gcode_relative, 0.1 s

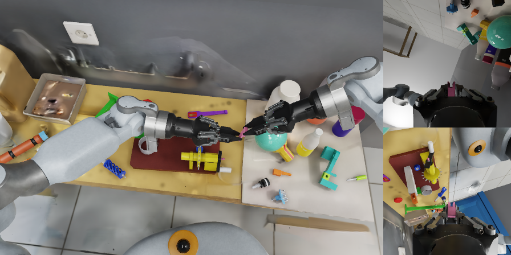R 398 -224 294, 10 83 -54, -89 32 33, 21. L 395 -202 271, -35 -93 -9, 89 -30 -35, 16. Camera 84 -4 991, 45 -10 -89, -23 -97 0

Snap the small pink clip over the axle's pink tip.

T1 G91 G1 X-0.1 Y-0.3 Z-0.1 A0.0 B0.0 C0.0 S0.0
T2 G91 G1 X0.0 Y0.0 Z0.0 A0.0 B0.0 C0.0 S0.0
